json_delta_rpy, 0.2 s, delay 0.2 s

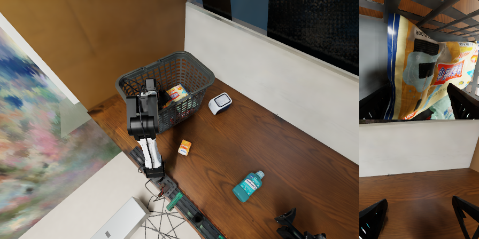R 242 -268 181, 99 -7 -8, -7 -100 -2, 97. L 313 530 69, 55 15 -82, 83 -18 53, 79. Camera -44 64 819, 38 36 -85, 69 -72 0

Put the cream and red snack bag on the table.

{"left": {"position": {"x": -0.1, "y": 0.3, "z": 0.0}, "rotation": {"roll": 0.0, "pitch": 0.1, "yaw": -0.2}, "grip": 0.81}}
